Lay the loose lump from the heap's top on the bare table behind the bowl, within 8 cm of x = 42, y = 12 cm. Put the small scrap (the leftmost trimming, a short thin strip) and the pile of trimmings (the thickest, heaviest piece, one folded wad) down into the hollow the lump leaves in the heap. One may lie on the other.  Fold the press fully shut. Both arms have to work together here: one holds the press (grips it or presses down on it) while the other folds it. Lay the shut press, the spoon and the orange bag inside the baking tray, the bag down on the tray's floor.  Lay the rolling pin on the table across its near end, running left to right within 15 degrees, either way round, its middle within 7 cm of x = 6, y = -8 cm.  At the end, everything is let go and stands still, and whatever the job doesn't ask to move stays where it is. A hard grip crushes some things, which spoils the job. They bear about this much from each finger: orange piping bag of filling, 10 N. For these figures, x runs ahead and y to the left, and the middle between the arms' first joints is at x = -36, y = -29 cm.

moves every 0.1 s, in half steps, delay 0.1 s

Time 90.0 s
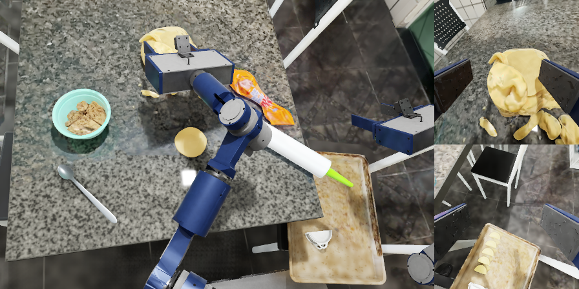C568 R616662339474576559592500540084e634658249 L490649367457548577591523536081e501632242

L502506500505496517500
L500508500503498509495
L500510500501498506495
L500510500501500504492
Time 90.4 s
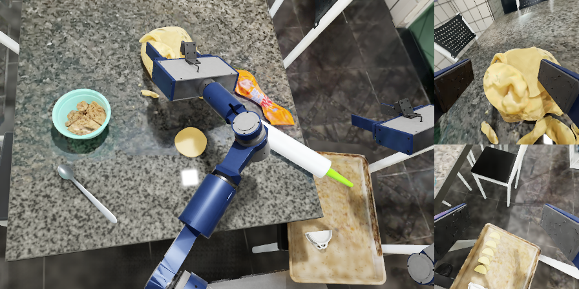C568 R616662339474576559592500540084e634658249 L490651367450539577586532539078e501632242

L500506500502500502492
L500506500500500502494
L500506500
L498506500
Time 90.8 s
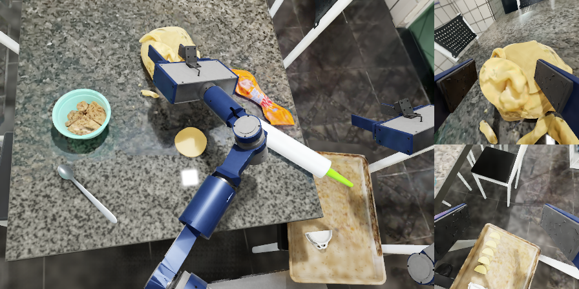C568 R616662339474576559592500540084e634658249 L490653367449538577586534539069e501632242

L498506500
L500506500
L500506500
L500506500
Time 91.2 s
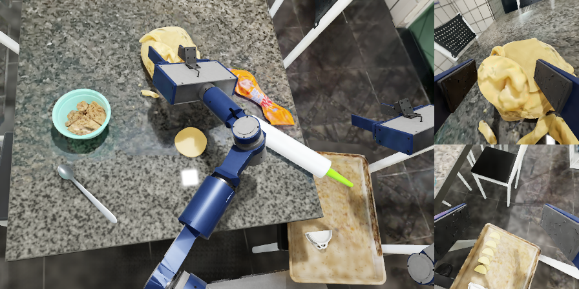C568 R616662339474576559592500540084e634658249 L490654367449538577586534539069e501633242

L500504500500500500495
L498504500500500500495
L498506500500500500494
L500506500
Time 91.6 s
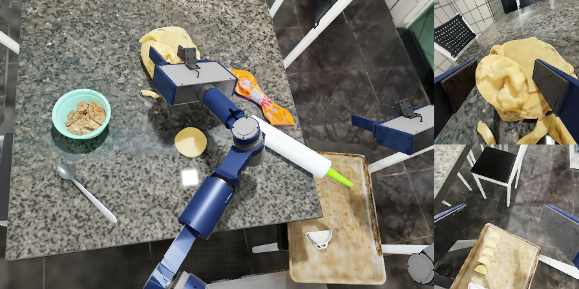C568 R616662339474576559592500540084e634658249 L490654367450538578586533539064e501633242

hold
L500504498
L500504498
L498506500
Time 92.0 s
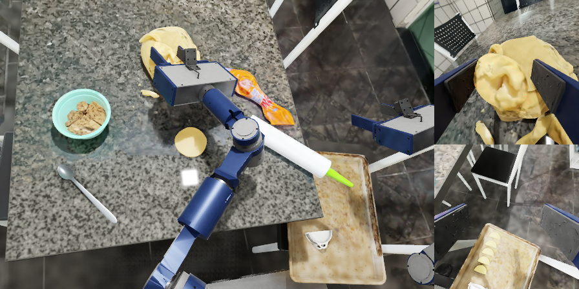C568 R616662339474576559592500540084e634658249 L490655367450538578586533539061e501633242

L500506500
L500502500500500500495
L498502500500500500495
L500502500498500502492
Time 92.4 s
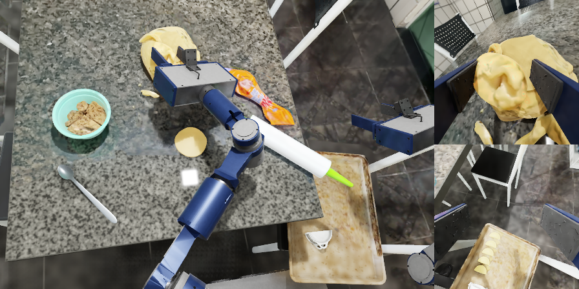C568 R616662339474576559592500540084e634658249 L490655367450537578586533539058e501633242

L500502500498500502492
L500500498500500500492
L500502498500500500492
L500502500500500500492
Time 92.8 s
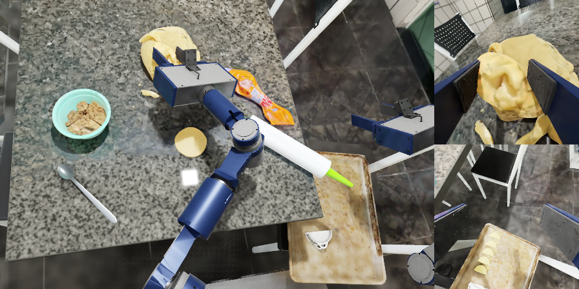C568 R616662339474576559592500540084e634658249 L490656367450537578586533539051e501633242

L500500500500500500495
L500500500500500500495
L500500500500500500506
hold
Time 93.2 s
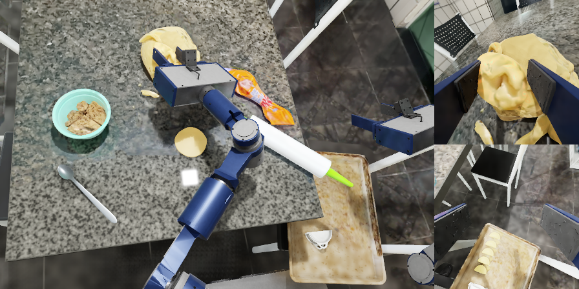C568 R616662339474576559592500540084e634658249 L490656367450537578586534539050e501633242

hold
hold
L500500500500500500508
hold
hold
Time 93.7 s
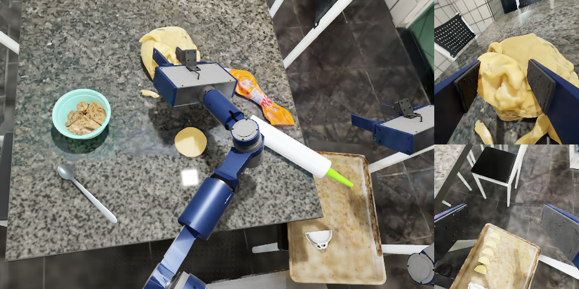C568 R616662339474576559592500540084e634658249 L490656367450538578586534539051e501633242

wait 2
L502496502
L502494502
L502492502
L502492502
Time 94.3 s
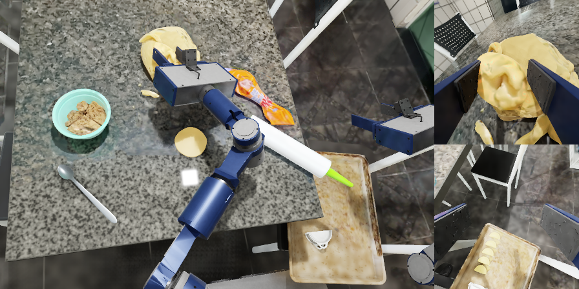C568 R616662339474576559592500540084e634658249 L490656367449538578586534539051e501633242

L506494503507502493500
L508496503512504486500
L506498503510504487500
L506502501508502489500
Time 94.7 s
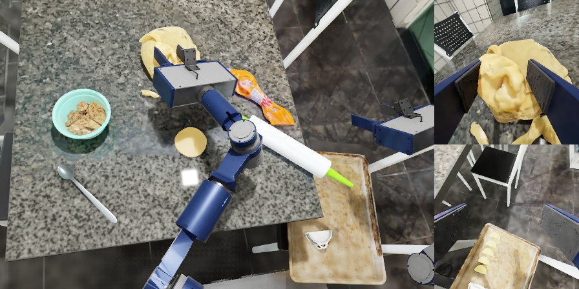C568 R616662339474576559592500540084e634658249 L491655368453537580588527539050e500636240

L506500501508502489500
L506498503507504491500
L506500503507504491500
L504500501507502491500
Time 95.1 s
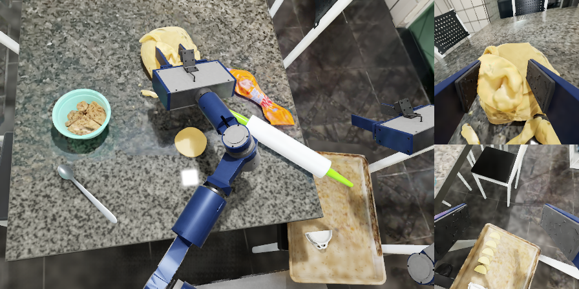C568 R616662339474576559592500540084e634658249 L492654368457536583590518539050e499640238

L506500501507502491500
L506500503507502491500
L506498503507502491500
L504500501505502495500
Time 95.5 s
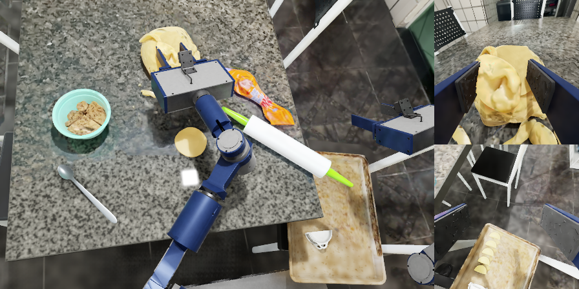C568 R616662339474576559592500540084e634658249 L492654369461533586592509538050e498643237

L504500501505502495500
L504498503507504491500
L506498503508504489500
L506500501507502491500
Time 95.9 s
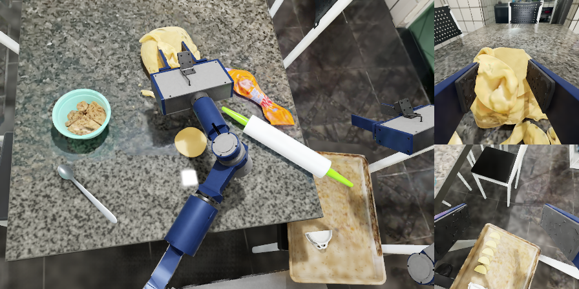C568 R616662339474576559592500540084e634658249 L493654369465531588593502537050e497645235

L504500501505502495500
hold
hold
hold
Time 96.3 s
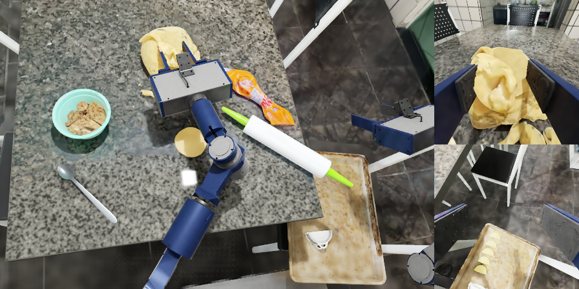C568 R616662339474576559592500540084e634658249 L494654369466530589593498536050e496647234

hold
L498494500500500500514
L496490499500500500512
L496488499500500500519
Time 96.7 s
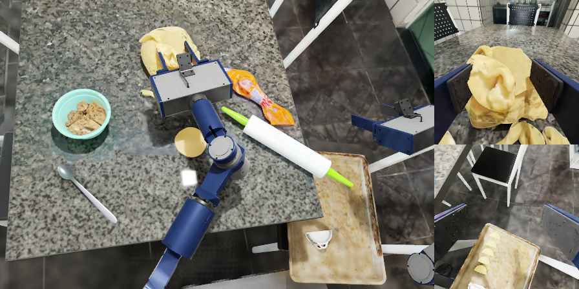C568 R616662339474576559592500540084e634658249 L494654369467530589594498535061e496647234

L498486500500500500515
L500488500495500505500
L502490500491502509500
L504492501488504512500
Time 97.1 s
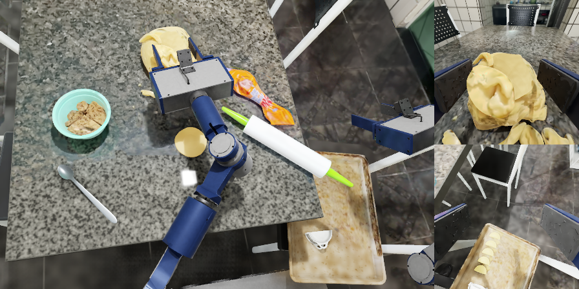C568 R616662339474576559592500540084e634658249 L494651369467532589594502535078e497646235

L504500501485504516500
L504500501488504514500
L504498501488504514500
L504500503485504518500
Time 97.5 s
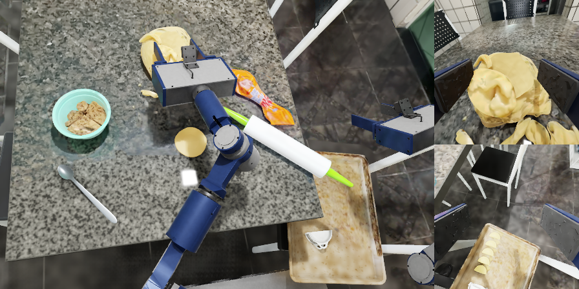C568 R616662339474576559592500540084e634658249 L495651369466537586594515531078e498642237

L504498503487504516500
L502498500488504514500
L502500500485506516500
L504498501486504514500
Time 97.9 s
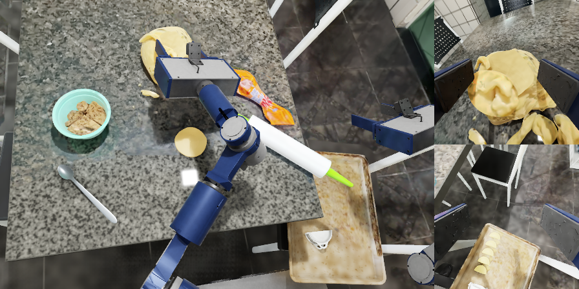C568 R616662339474576559592500540084e634658249 L496651369464542583592530525078e499637240

L504498501486504514500
L504498501485506518500
L504498501487504516500
L502498502495502507500
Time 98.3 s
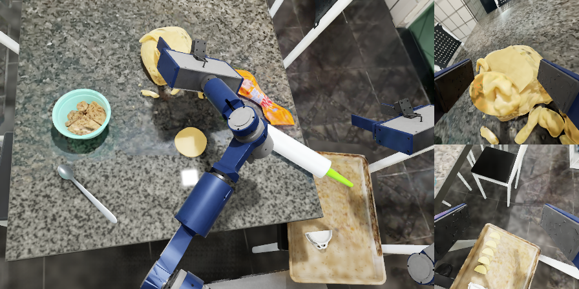C568 R616662339474576559592500540084e634658249 L496652369461546580588543518078e500632243

hold
hold
hold
L496500497500502500500
L495500495500506500500
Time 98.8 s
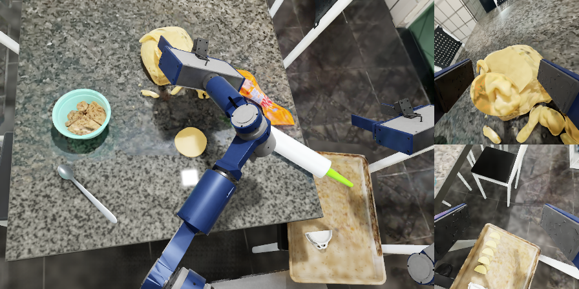C568 R616662339474576559592500540084e634658249 L497651369461547579588545516078e500631243

L493502495500506500500
L493504495500506500500
L497504495
L497504495500504500500
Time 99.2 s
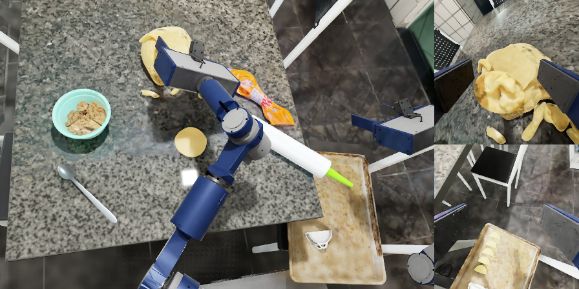C568 R616662339474576559592500540084e634658249 L495652368464547581588545512078e498635241

L496502497
L494502497500504500500
L496500497
L496502497500504500500
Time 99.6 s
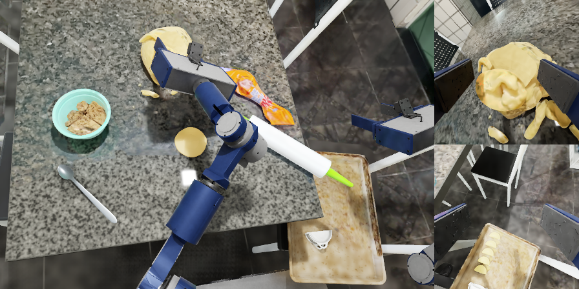C568 R616662339474576559592500540084e634658249 L495652368467547582589545510078e497638240

L497502495
L497502495500504500500
hold
L498502500
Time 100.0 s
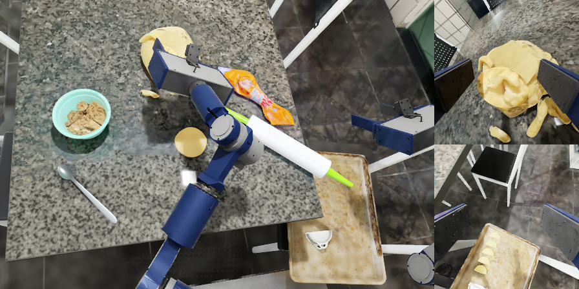C568 R616662339474576559592500540084e634658249 L494652367469547583589546507078e496640239

L498502500500502500500
L496504497500504500500
L496504497
L498504498498504500500
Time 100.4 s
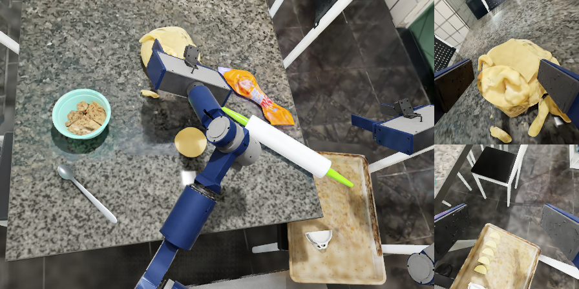C568 R616662339474576559592500540084e634658249 L494653367470547583589546506078e495641238

hold
hold
hold
hold
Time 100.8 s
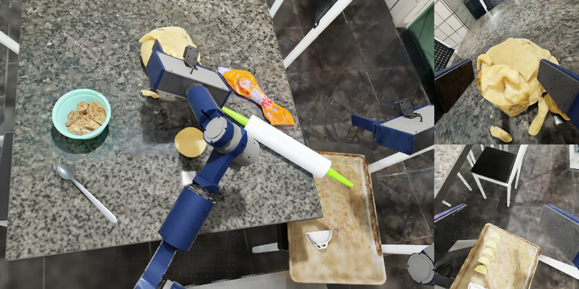C568 R616662339474576559592500540084e634658249 L494653366472547583589546504078e494642238

L500496500500504500509
L500492500498510500509
L498496498496522501500
L500500498493532503500
L500500498492534501500
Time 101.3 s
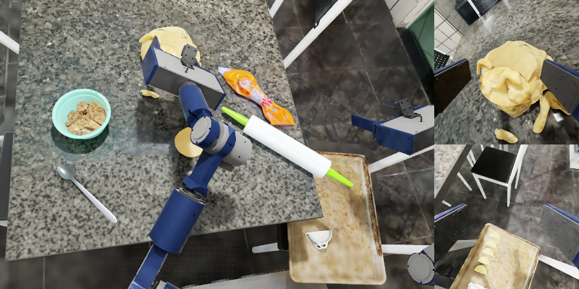C568 R616662339474576559592500540084e634658249 L494652366482549585588547492085e491644238

L500500498492534501500
L498502498494530501500
L496504499496524501500
L496506501498512502500
